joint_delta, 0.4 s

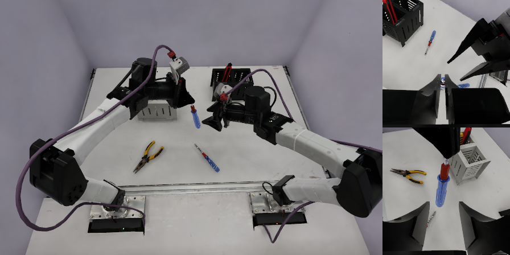R joints 31 68 43 6 -31 -13, 269 -39 230, 39 87 -29, 92 -38 9, 50. L joints -29 79 68 -13 39 5, 300 22 292, 33 -88 -34, -87 -42 25, 6. Camera -172 47 858, 53 -3 -85, -3 -100 2

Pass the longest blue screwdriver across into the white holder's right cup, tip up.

R442651707148508284500 L497492570420321456494
